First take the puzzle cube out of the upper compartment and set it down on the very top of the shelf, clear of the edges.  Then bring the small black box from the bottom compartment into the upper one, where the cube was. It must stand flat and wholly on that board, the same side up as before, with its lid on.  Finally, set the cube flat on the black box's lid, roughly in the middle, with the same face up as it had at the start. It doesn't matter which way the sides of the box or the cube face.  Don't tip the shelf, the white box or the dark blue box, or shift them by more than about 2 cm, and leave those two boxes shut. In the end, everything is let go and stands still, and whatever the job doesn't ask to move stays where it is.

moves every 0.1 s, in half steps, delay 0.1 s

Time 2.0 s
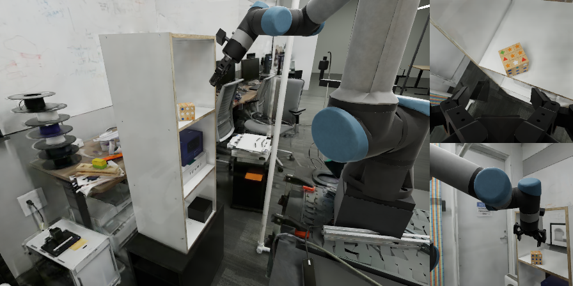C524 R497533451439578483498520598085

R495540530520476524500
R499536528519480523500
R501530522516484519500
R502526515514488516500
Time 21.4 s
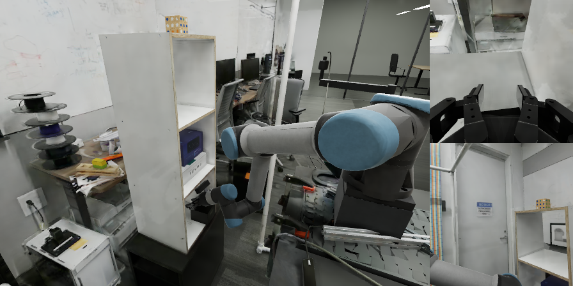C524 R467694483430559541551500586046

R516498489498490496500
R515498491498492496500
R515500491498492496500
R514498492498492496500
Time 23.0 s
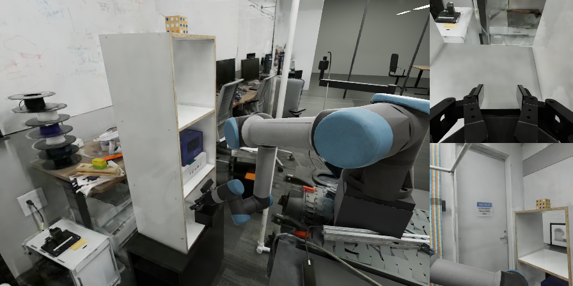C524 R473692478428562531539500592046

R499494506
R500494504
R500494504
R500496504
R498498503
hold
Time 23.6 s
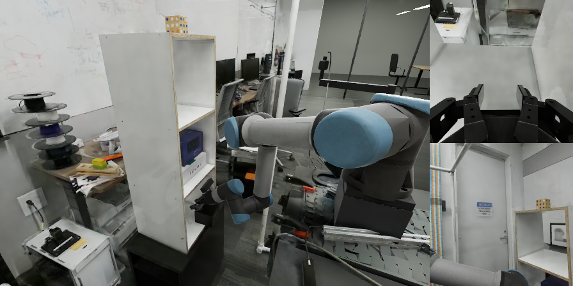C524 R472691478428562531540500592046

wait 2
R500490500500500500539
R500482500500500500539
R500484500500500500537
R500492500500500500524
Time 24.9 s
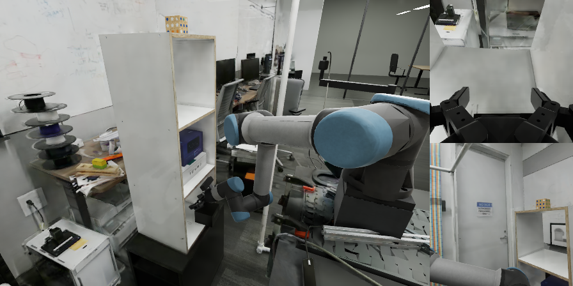C524 R473689478428562531539500592085

R554498474490504478500
R576494460487506468500
R593486445483506463500
R602480434481506462500
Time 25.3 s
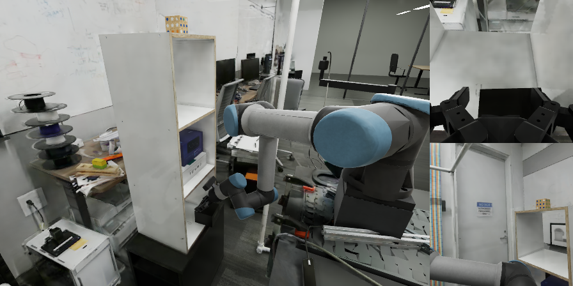C524 R485688471441576527542501591085

R603474429483504463500
R586472438486502470500
R558478456491500480500
R526488481496500491500
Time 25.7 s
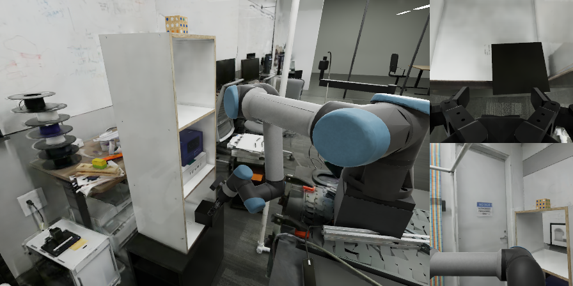C524 R501684459457588520544501590085

R508498498
hold
hold
hold
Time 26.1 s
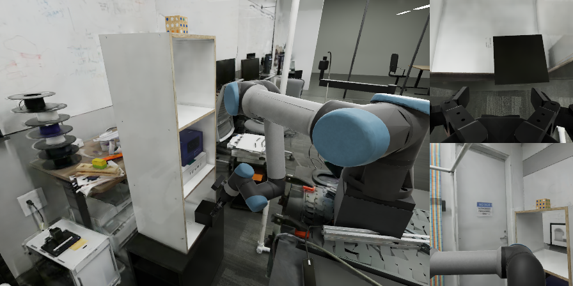C524 R502684459458589520544500590085

hold
R500502500
R500508500496500500500
R502518497491498499500
R504530493487496499500
R505540491485494498500
R506548490482492498500
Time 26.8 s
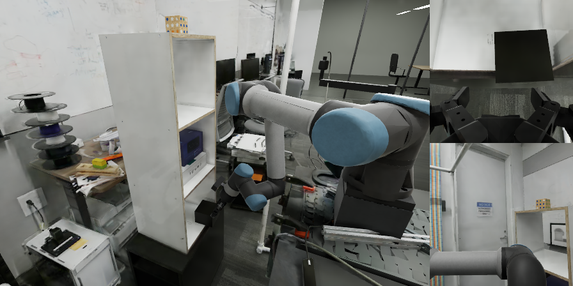C524 R502688458459590513542506591085

R508554486477490500500
R511558483473490502500
R511560479470492503500
R512560477467492503500
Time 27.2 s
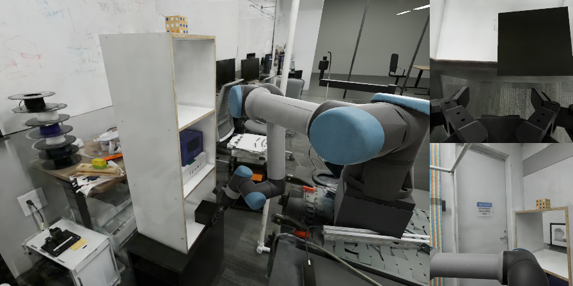C524 R503697456458591496536521591085

R511558474465492504500
R511554474463492507500
R511550474462494512500
R511544474461496514500
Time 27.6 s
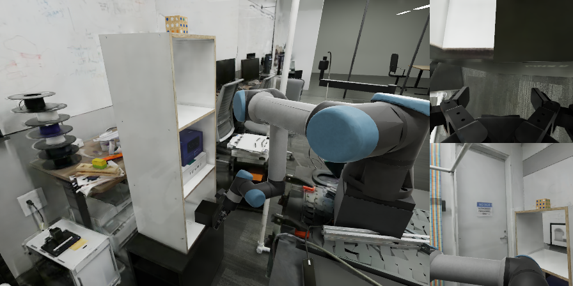C524 R505707452455585474531542585085

R510536476460498515500
R508528479459500517500
R508520484460504520500
R507514488460506522500
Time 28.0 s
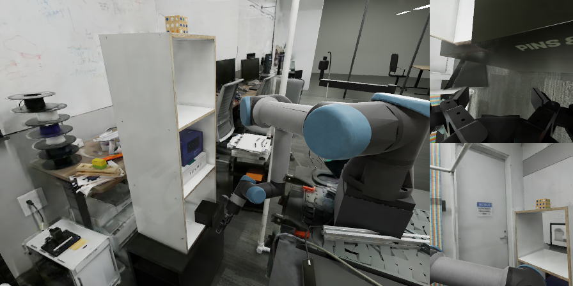C524 R507712449447571454525566571085

R506506494460510522500
R504500500462512523500
R504494509463516522500
R505490515465518523500
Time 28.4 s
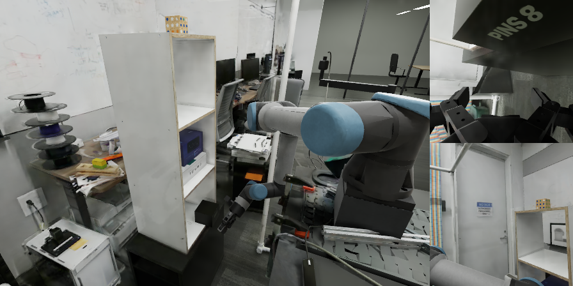C524 R507711450434549443518584552085

R505486522467520522500
R505484529469522523500
R507484535470524522500
R509484539472526518500
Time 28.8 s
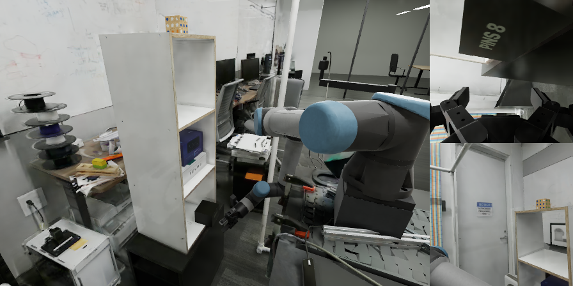C524 R508708455421527445511594531085

R510486541473526516500
R511486542477526514500
R513488543478526512500
R514490542481524512500
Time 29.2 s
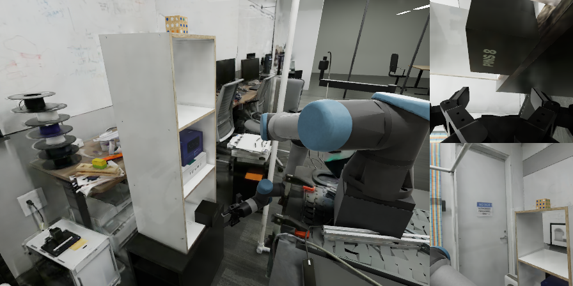C524 R510705464411512456506599515085

R514492542482522510500
R515496537486520508500
R515496533487520506500
R512500526488516504500
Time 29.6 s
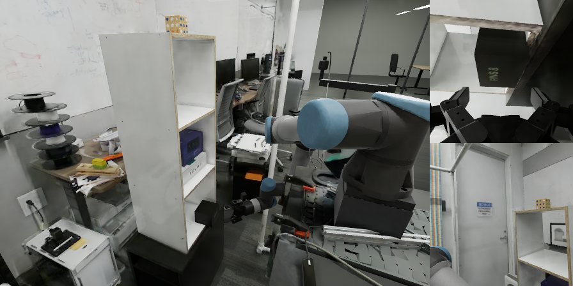C524 R513703472406503467502600505085

R511500521491512504500
R508502514492508502500
R505502508496506502500
R502504501
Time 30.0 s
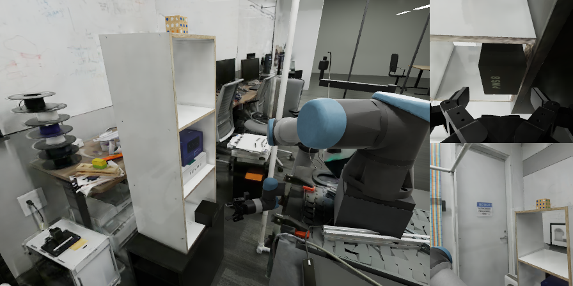C524 R514702475404500473500600500085

R499504497
R500506496
R500506496
R500504496
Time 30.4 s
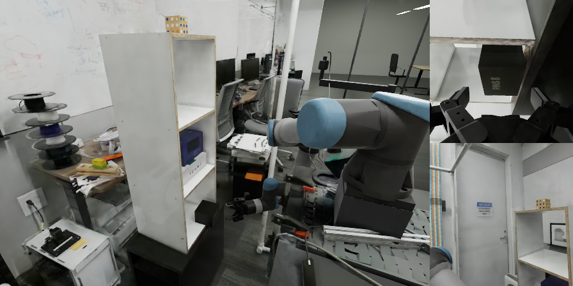C524 R514702475404500473500600500085

hold
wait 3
R467500501
R407500499500504500500
R383500496
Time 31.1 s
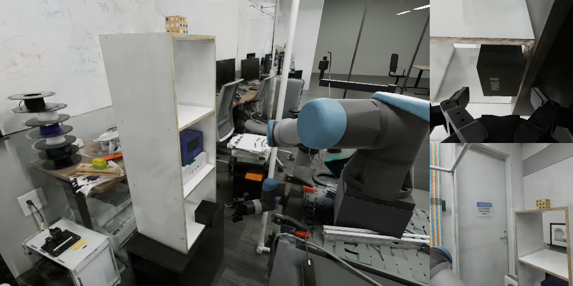C524 R508703475403500474500600500085

R422500494
R476500497
hold
hold
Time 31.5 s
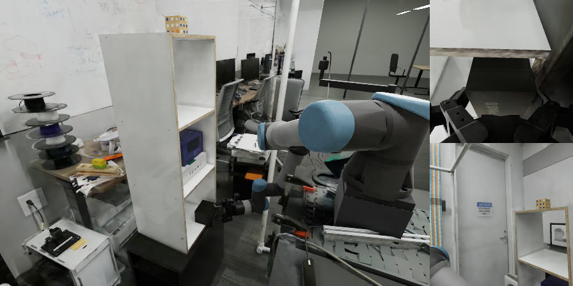C524 R499703475403500475500600500085

hold
R498500499498500499460
R498500499498500499460
R498500499500500500460
R499498502502500501460
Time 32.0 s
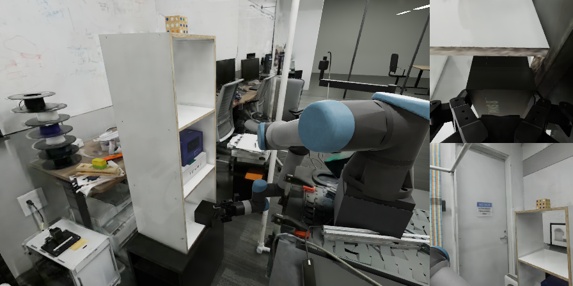C524 R499703474403500475500600499070

R499498502500500500460
R500500500500500500460
hold
hold
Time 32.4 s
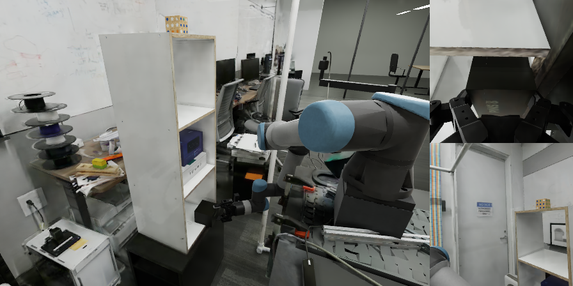C524 R499703475403500475500600500070

hold
hold
R500488500
R500476500
R500478500
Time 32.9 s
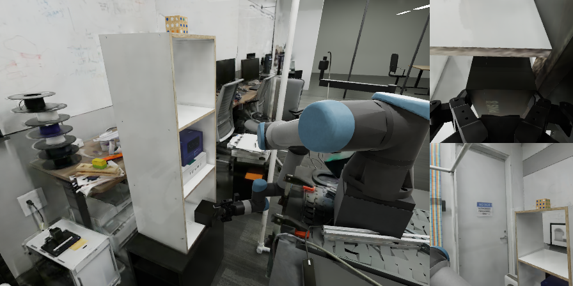C524 R499701474403500475500600500070

R499488502
R500498504
R500498504
R500498504
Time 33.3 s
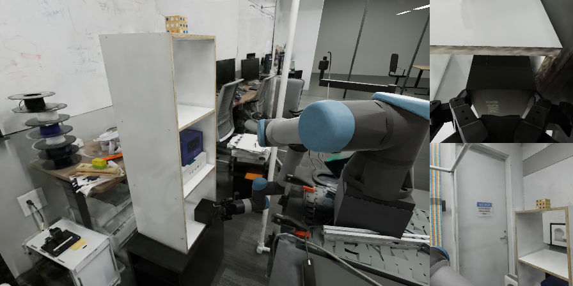C524 R499700474403500475500600500070

hold
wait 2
R502488501500496500490
R511460497501490498490
R522420490503480499490
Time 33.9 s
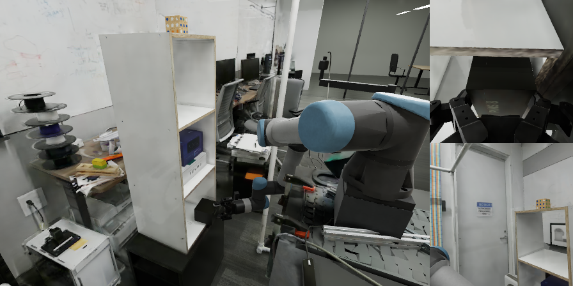C524 R499698474404500473500600500070

R538382481503472499490
R553352472506464499490
R567334457505460496490
R576324441507458497490
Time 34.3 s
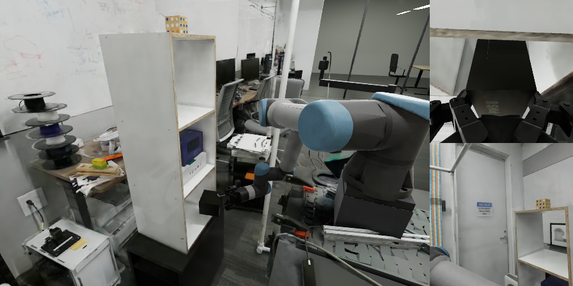C524 R507673469411502454501600503070

R581326430505458496490
R581340426505460496490
R576364427506466494490
R563396440505474496490
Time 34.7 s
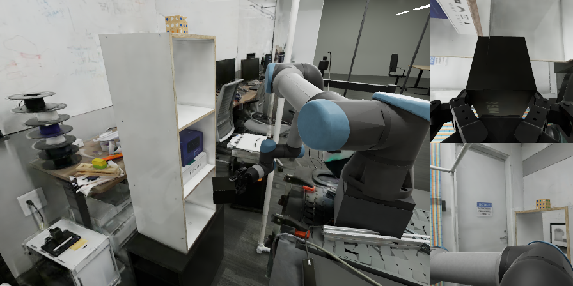C524 R522644455426506433502600506070

R541434460502484497490
R519470484501492498490
R505492496
hold
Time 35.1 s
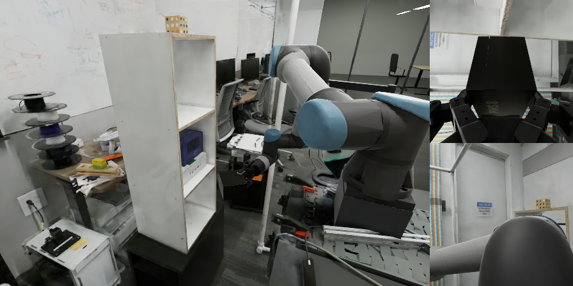C524 R527635450432508428503600508070

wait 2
R500488504500502500490
R493458515499508502490
R485412528498516503490
R477366540498524503490
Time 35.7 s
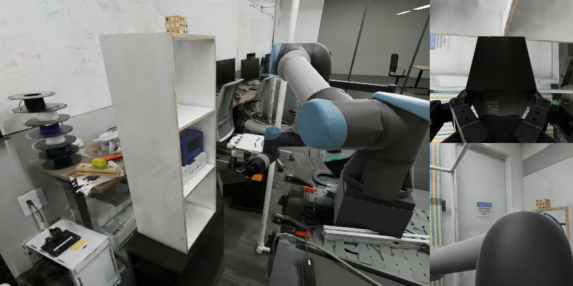C524 R526629452428507430502600507070

R476332546498532503490
R474310545495538504490
R476298539495542504490
R476296527495542504490
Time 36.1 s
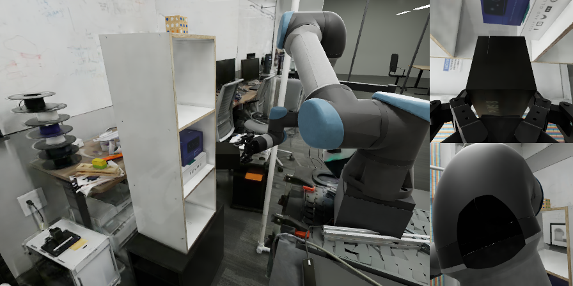C524 R521596460415503448501600504070

R482302514498544503490
R486320503498542503490
R491342495498542503490
R493370489496536502490
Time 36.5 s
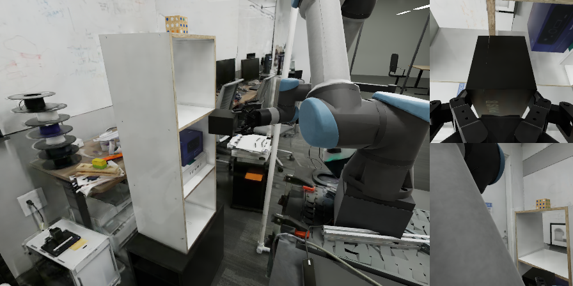C524 R518562461404501472500600502070

R495398485497532501490
R498426487498524499490
R501456491500514500490
R501482498
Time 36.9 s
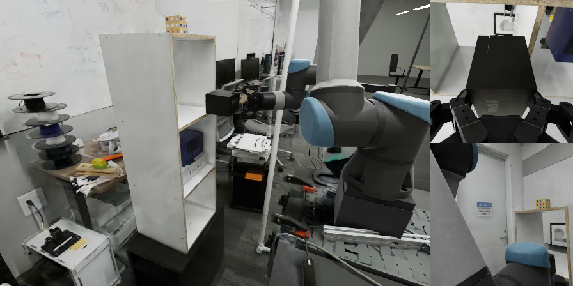C524 R517546459401500488500600501070

hold
hold
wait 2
R486502503500502500490
R453508504500506500490
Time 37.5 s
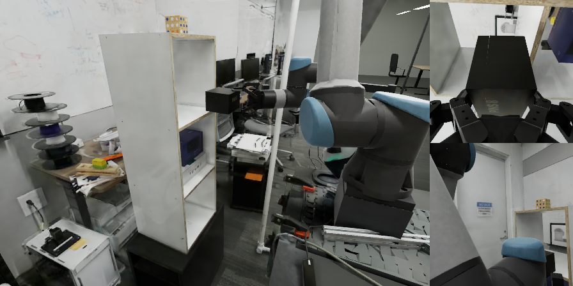C524 R517546459401500489500600501070

R409514502497512501490
R379520498497516501490
R371520491497516501490
R386518486498514499490
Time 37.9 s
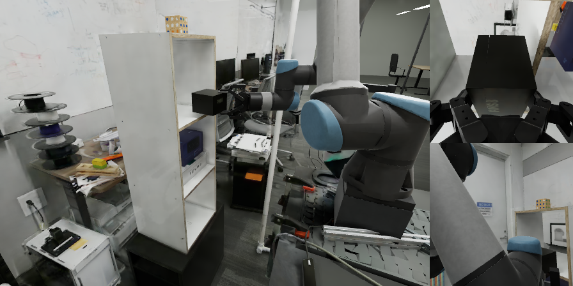C524 R498549459400500498500600501070

R422514485498508499490
R465508492
R490504496
hold
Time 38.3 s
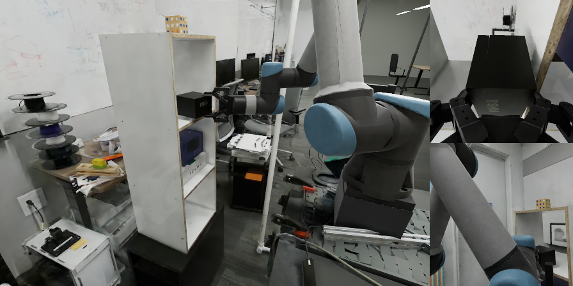C524 R488550457400500501500600500070

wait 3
R500504500
R500504500
R500506500
R500506500
R500506500
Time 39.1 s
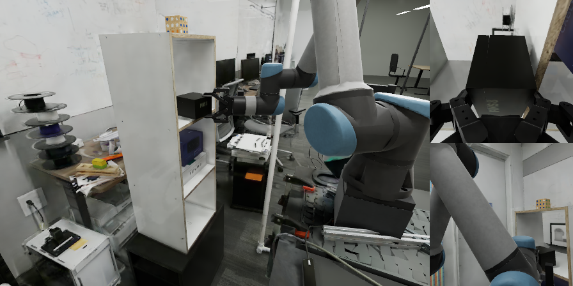C524 R488551457400500501500600500070

R500506500
R500506500
R500506500
R501506498
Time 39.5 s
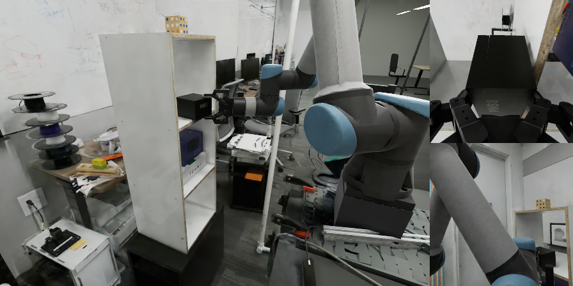C524 R488552457400500501500600500070

R499506497
R499506497
R500504500
hold
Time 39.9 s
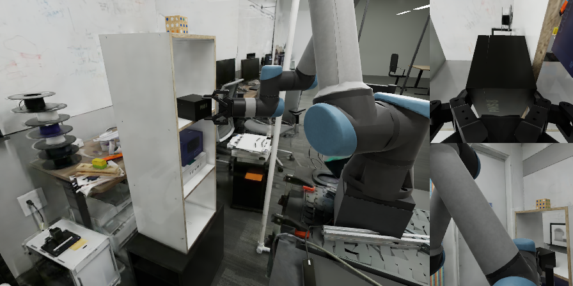C524 R488553457400500501500600500070

hold
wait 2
R501500498500500500515
R501500498500500500515
R501500498500500500515
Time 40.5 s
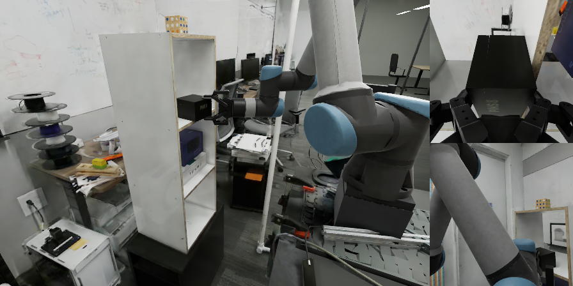C524 R488553457400500501500600500075

R500498500500500500510
hold
hold
R505498489
R509498477
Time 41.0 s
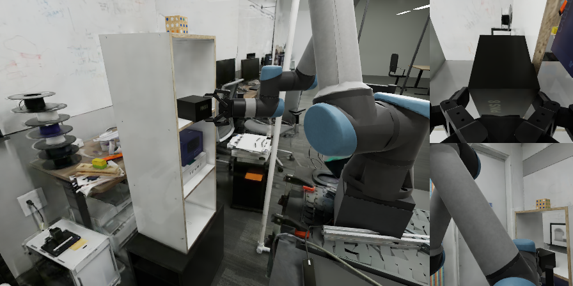C524 R488553457400500501500600500085

R513498471
R513498471
R513498471
R511498474
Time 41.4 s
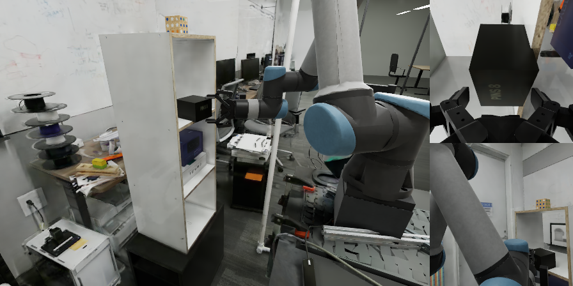C524 R491553451400500501500600500085

R508486484
R504476493
R504466498
R504474498
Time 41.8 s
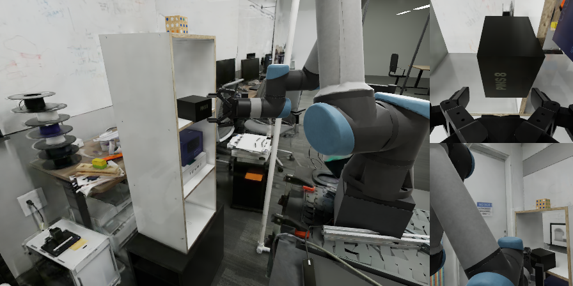C524 R492550449400500501500600500085

R499474502
R492474505
R488468509
R486468508
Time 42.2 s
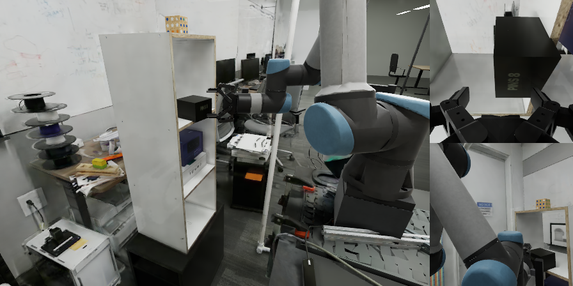C524 R491545450400500501500600499085

R481476512
R475482513
R472488518
R471488517
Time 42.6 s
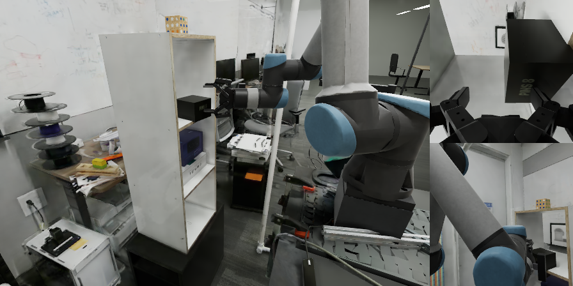C524 R488542452400500501500600500085

R474492515
R474494515
R477498514
R475500513
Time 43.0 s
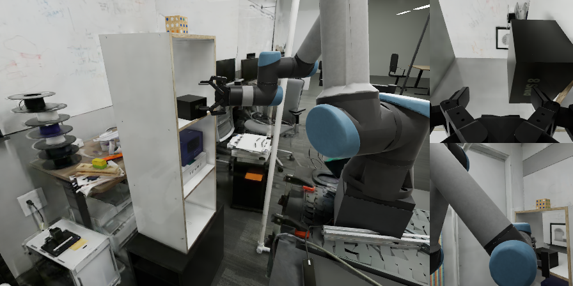C524 R483541455400500501500600500085

R478502512
R479502511
R482500510
R483500508
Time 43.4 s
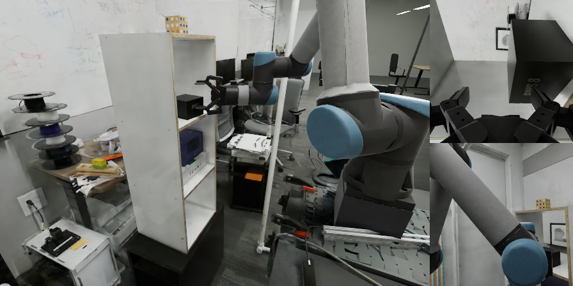C524 R480541456400500501500600500085

R485500509
R486502508
R487502506
R487502506
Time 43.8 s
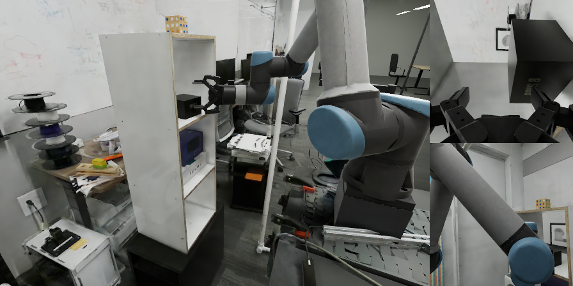C524 R478541458400500501500600500085

R489500507
R491500504
R498490499
R506482494
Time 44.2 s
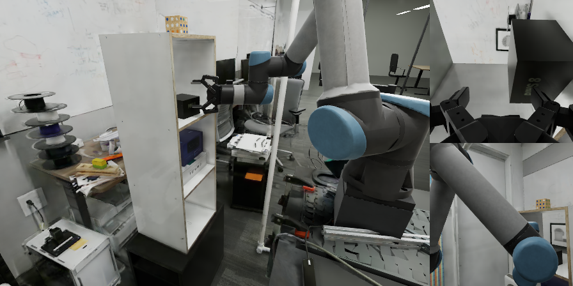C524 R477540458400500501500600500085

R509480494
R505490496
R501496498
hold
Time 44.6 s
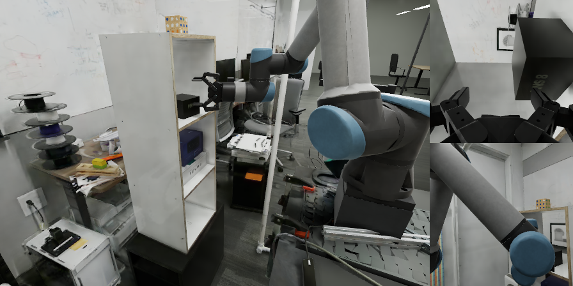C524 R478538458400500501500600500085

hold
R500494500
R505484503506504499500
R511468505511506497500
R519450507520508494500
R523436505524510491500
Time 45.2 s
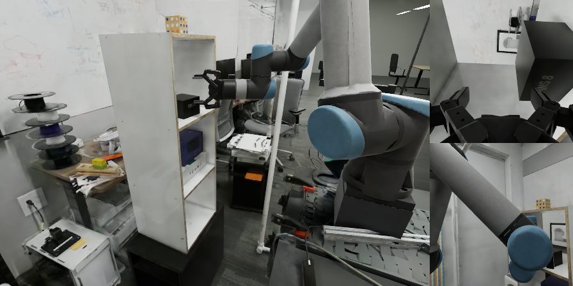C524 R479534458400502504502600505085

R528426503530512490500
R534418498532512487500
R537414493533510485500
R540412485535510482500
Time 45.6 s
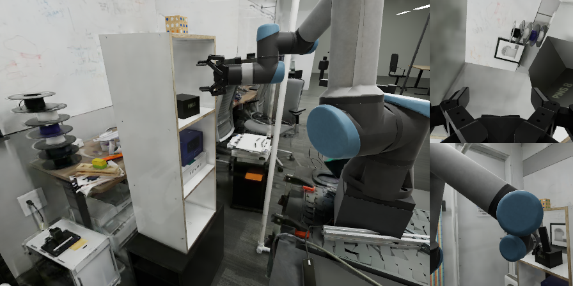C524 R485520457401509512511597523085

R541414479535510482500
R542418474533508481500
R538426469529506483500
R534434467525504483500
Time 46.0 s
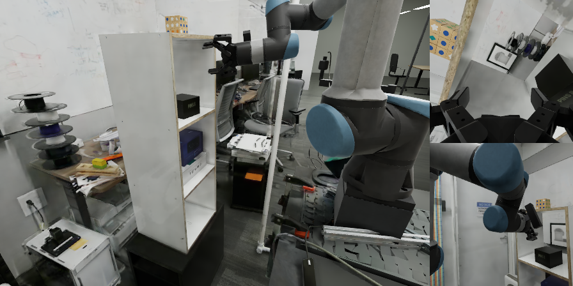C524 R493506453403517519524588541085

R529444469521502485500
R524458477517500487500
R514474485511500493500
R508486495507500497500
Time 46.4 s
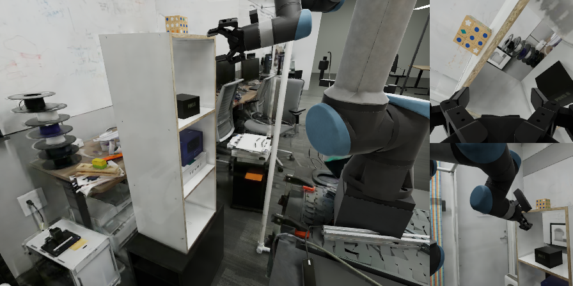C524 R497498447405523522531581550085

R502494501
hold
hold
hold
